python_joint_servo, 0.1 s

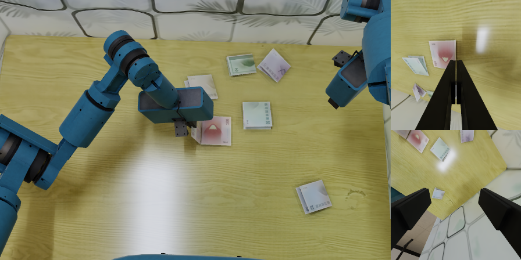R joints -115 -110 -94 102 -154 -56 125, 438 -279 287, -1 1 -100, 70 -71 -1, 68. L joints 30 94 126 70 -47 -109 -48, 428 26 77, -1 -29 -96, 0 96 -29, 1. Camera 66 5 1229, 28 1 -96, 4 -100 0
right.servo_j([-2.012, -1.927, -1.646, 1.780, -2.690, -0.977, 2.183])
right.gripper.move(0.068)
left.servo_j([0.524, 1.649, 2.198, 1.217, -0.825, -1.897, -0.836])
left.gripper.move(0.001)

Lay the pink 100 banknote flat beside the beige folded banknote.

right.gripper.move(0.069)
left.servo_j([0.524, 1.649, 2.199, 1.213, -0.826, -1.895, -0.826])
left.gripper.move(0.024)
